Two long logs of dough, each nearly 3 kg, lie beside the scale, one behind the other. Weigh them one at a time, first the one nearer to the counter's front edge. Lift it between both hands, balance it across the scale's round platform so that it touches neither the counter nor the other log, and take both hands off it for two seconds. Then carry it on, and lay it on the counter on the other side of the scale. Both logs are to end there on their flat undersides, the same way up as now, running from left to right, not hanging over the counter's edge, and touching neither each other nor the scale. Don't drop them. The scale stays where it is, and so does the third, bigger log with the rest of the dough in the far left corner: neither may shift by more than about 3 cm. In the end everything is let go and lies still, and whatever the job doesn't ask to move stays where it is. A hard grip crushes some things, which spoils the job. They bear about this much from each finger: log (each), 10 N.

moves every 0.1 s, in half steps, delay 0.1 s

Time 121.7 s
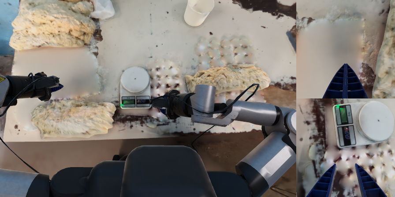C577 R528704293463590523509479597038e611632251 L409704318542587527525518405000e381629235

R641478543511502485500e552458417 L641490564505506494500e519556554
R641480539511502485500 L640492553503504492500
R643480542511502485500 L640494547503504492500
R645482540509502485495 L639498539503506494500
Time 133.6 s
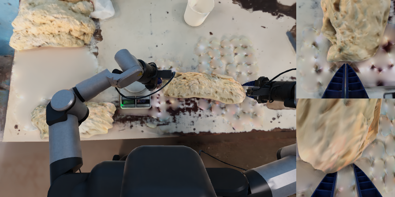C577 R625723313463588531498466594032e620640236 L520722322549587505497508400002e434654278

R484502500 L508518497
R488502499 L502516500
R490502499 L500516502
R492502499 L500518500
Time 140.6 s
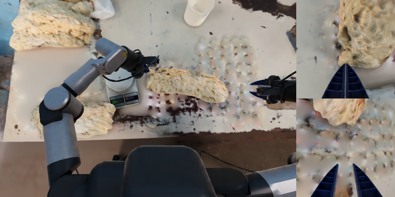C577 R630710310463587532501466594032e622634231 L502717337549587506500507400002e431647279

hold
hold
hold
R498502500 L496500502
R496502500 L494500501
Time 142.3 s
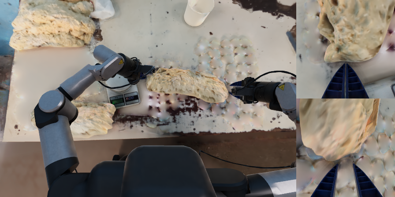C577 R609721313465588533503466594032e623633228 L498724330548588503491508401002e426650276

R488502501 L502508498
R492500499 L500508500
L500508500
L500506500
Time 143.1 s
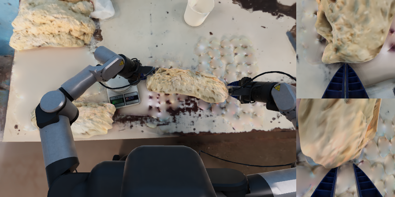C577 R607721313465588533503466594032e623633228 L498726330548588503491508401002e426651276

L500506500
L500508498
L500508498
L500510498
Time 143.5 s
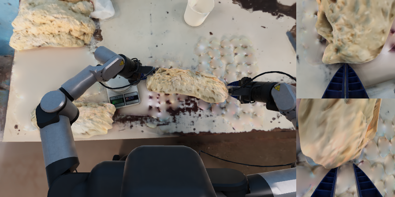C577 R607721313465588533503466594032e623633228 L499726330549587503491509401002e426651276

L498510498
L498510496
L498510496
L498510496
L496510496
L496510496
L498510496
L498510496
L496510496
L496510496
L496510496
L496510496
L496510496
L499504494
L499500494
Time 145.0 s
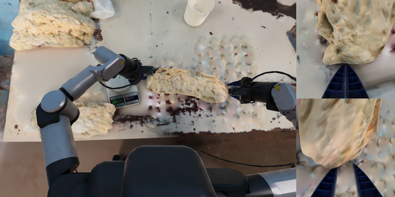C577 R607721313465588533503466594032e623633228 L499726330549587503491509401002e426651276

L501498492
L501494494
L500496496
hold
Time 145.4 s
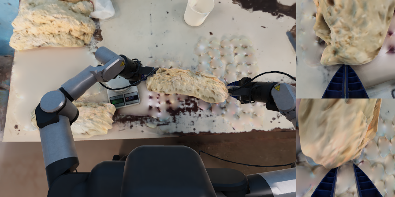C577 R607721313465588533503466594032e623633228 L499725329548587503491508401002e426651276

hold
hold
R498504502 L504500504502502500500
R494508501 L510502505
R482510504500502502500 L510504503
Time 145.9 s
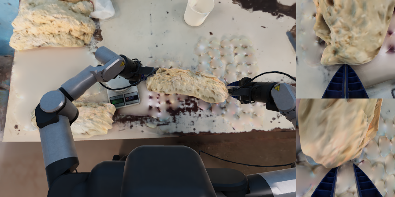C577 R607722312466588533503466594032e623633228 L500725329548588503490509401002e426651276

R471510507 L506504501
R471506505 L504504500
R475502506 L506504501
R482498504500498502500 L512504497500502498500
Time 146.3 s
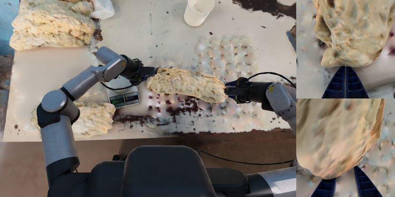C577 R603724313466588533504466594032e623634229 L500726330548587503490509401002e427651277

R478496504 L519504494
R467496505501496508500 L529498489499504494500
R459494506501496510500 L538496483499504492500
R461490510503498510500 L540492486499504492500
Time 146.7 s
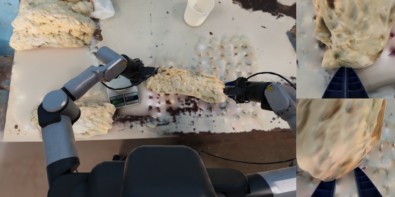C577 R602723313466588532503467594032e623634229 L501726330549587503489509401002e428651277

R462486515505498509500 L541486488499504490500
R462478517505498509500 L543478488499504490500
R462472519505498509500 L543472490499502490500
R464464519505496509500 L543462490499502490500
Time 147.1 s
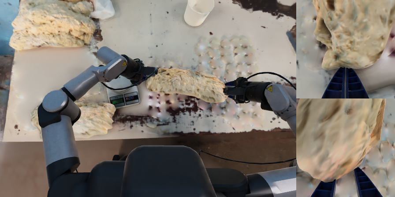C577 R602723313466588533504467594032e623634229 L501726330549587503490509401002e427651277

R464458519505496509500 L541452490501504490500
R466462521507498509500 L543454490501506490500
R470466521507498509500 L547460494501504488500
R480470518505496509500 L557460491501502488500
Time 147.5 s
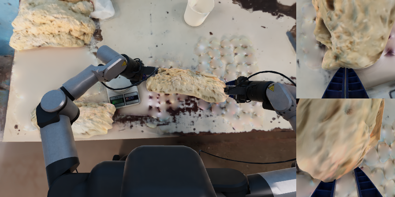C577 R602720313465588532503467594032e623632228 L501724329548588502490508401002e427650277

R489470515505496509500 L565458488501502488500
R500470516505498509500 L576456485503504488500
R507468515505498509500 L582458484503504488500
R513472513505498507500 L588460482503504488500
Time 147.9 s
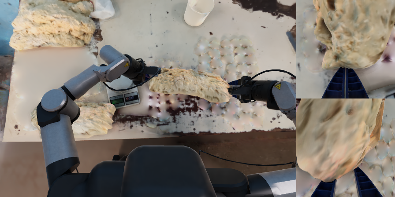C577 R608718312464588532501466594032e623632228 L507721327548588502492507401002e429650278

R511476513505498509500 L586464482503502488500
R511478513505498509500 L586466480503502488500e528506505
R511482515505498509500 L584466480503504488500e530508505
R509488515505498509500e497526508 L582472480501504486500
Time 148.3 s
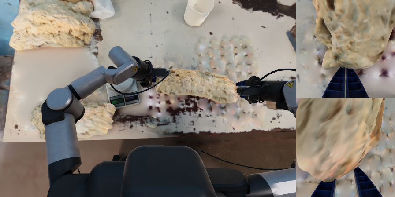C577 R616718311464588531500466594032e623634229 L515721325548588504493508401002e433650278

R504492516505498511500 L578478479501502488500
R494500518505498511500 L570486484501502488500
R486506517505498509500 L564494486503504488500
R476504520505496509500 L553492491503502488500
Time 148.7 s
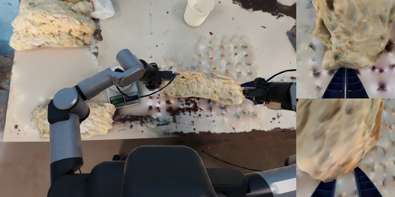C577 R622721311464588532500466594032e622638230 L520724323548588504493508401002e436652279

R470504517505496509500 L549490491501502488500
R466498515503498508500 L543484492501504488500
R465496511501498508500 L541484492501504488500
R469498505501496508500 L533490493501502492500
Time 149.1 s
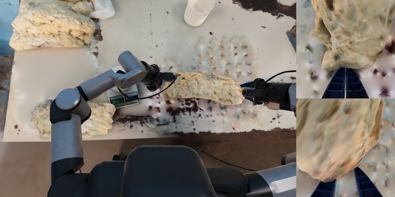C577 R622723311464588532500466594032e622640230 L520725322548588504493508401002e437653278

R474502502499496506500 L525494492501502494500
R484500500500498504500 L516496498500500496500
R494498499500500502500 L508496503500500498500
R504496498 L497496506
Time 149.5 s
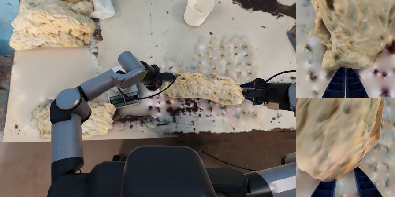C577 R623723311464588531500466594032e622640231 L520726322548588504492509401002e437653278

R514494497 L487496507500498498500
R518496500 L487488505
R518498502 L494484499
R510498503 L494474497
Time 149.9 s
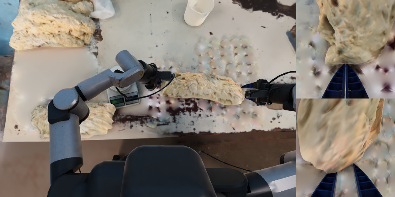C577 R626723310464588531500467594032e621640232 L518724324548588505493509401002e435651278

R506498503 L492464499
L474458500500498500500
R498500502 L456458494500496500500
R494498503 L425456491498492502511e431486483
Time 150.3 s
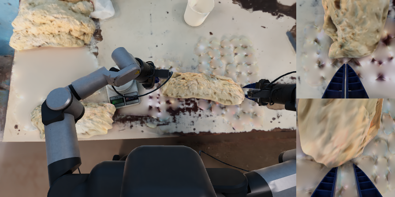C577 R627722310464588531500467594032e621641232 L510715323547588506496509401004e426647277

R496498504 L403456487498490504511e418484474
R496500504 L387460487499488506523
R496500502 L381460485497488506518
L379462483495486506523
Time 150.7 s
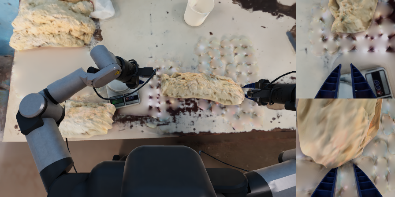C577 R627722310463588531500466594032e621641232 L490708321543590509503509400028e411643271

L377466482497486506515
L377474482497488506509
L375482482497488506500
L377502480497486506500
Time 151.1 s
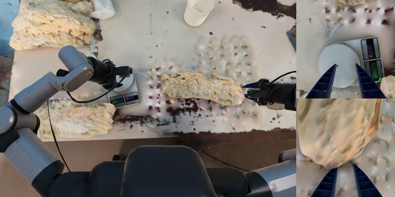C577 R627722310463588531500466594032e621641232 L463702319537592512511508401044e397636260

L379518481495486506500e450494439
L411540484496488504500e468510457
L441554488498490502500
L469544493
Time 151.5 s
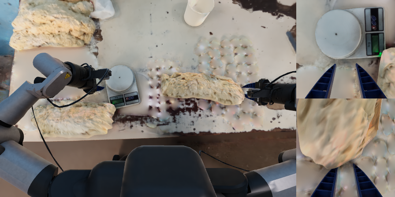C577 R627722310463587531500466594032e621641232 L444708316534593514519508402044e389635251

L484526495498496502500
L494510499
L498506500
hold
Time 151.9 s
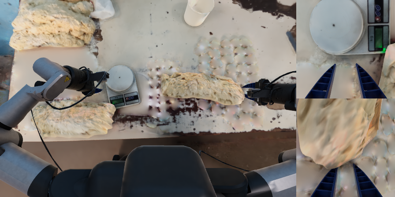C577 R627722310463587531500466594032e621641232 L442712315532594514520507402044e388636250

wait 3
L500506500
L502512500
L504526500
L508538501500502500500
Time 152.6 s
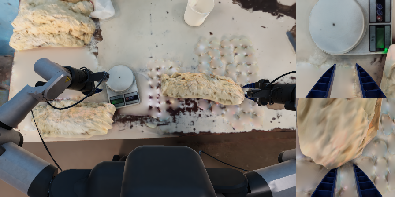C577 R627722310463587531500466594032e621641232 L443715316532594514521507402044e388638251

L512542501
L516538502
L514526501
L512516501
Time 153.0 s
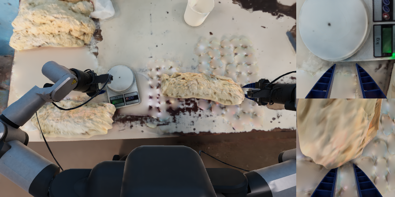C577 R627722310463587531500466594032e621641232 L445721316533594513520507402044e390641252

L512506503
L512500501
L512496503500502498500
L514496501500504498500
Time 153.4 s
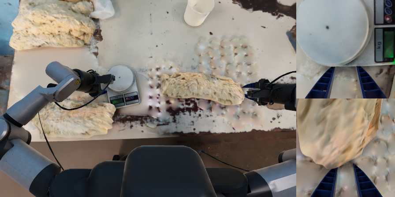C577 R627722310463587531500466594032e621641232 L447722317533594513520507402044e391643253

L524496502500508500500
L536496503500510498500
L548496505500512498500
L546496504500512500500
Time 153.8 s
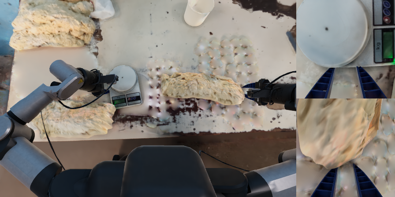C577 R627722310463587531500466594032e621641232 L452722317533594511514507401044e393644256

L550496505500514498500
L548498505500514498500e526522523
L546498504500514498500e526520521
L546496504500512498500
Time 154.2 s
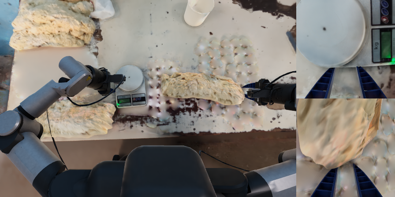C577 R627722310463587531500466594032e621641232 L462722318535594508504507400044e399647261

L536496503500508500500
L530496503502508498500
L518498502
L510498501
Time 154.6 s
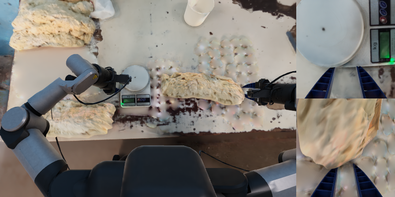C577 R627722310463587531500466594032e621641232 L466722318535593507500507400044e401648263

L500498502500502500500
L490498503
L490490501
L492482497
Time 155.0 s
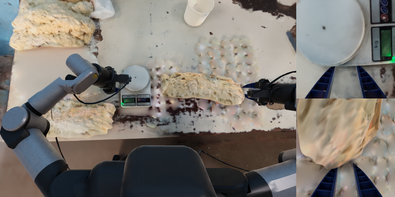C577 R627722310463587531500466594032e621641232 L464722319534594507500507400044e401647263

L494468497
L496456500
L518438504
L538426504500502496500
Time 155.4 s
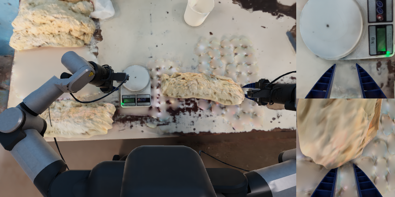C577 R627722310463587531500466594032e621641232 L464715319534594506500507400044e401645264

L578432505501504490475
L606448506501504490475e547482539
L620466503501506490473e560490544
L622478507501506490484
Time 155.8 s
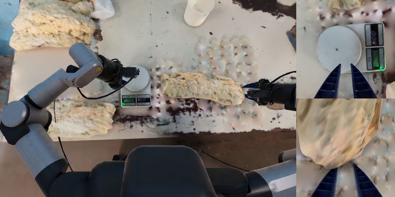C577 R627722310463587531500466594032e621641232 L483704320540591507499508400012e409642270

L622498507501506490488
L620510509503506490500
L602532506501504492506
L588546506501504494506
